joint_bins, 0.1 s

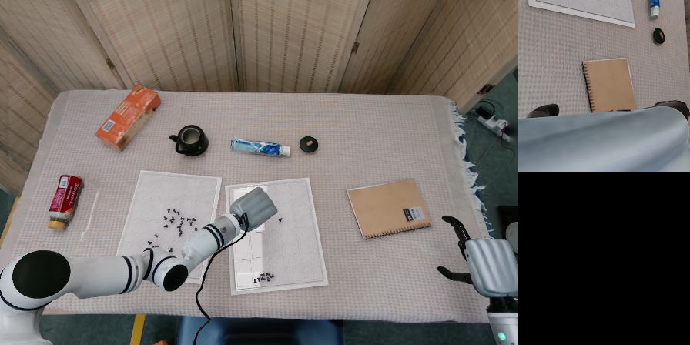R joints 2 -67 5 -88 -88 86 -5, 332 -424 196, 49 42 -77, 85 -5 52, 103, tips -17 69 145, -20 159 147, -29 79 93, -42 84 75, -56 85 63. L joints -75 -90 -7 -84 44 34 46, 430 -13 85, -13 -14 -98, 62 -78 3, 10, tips 5 99 111, 25 114 141, 24 81 82, 39 86 72, 57 83 68. Camera 208 -20 875, 42 1 -91, -2 -100 -2

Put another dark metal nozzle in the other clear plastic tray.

128 128 128 128 128 128 128 255 128 128 128 128 128 128 128 128 128 128 128 128 128 128 128 120 117 128 140 116 130 131 11 128 128 128 128 128 128 128 128 128 128 128 128 128 128 128
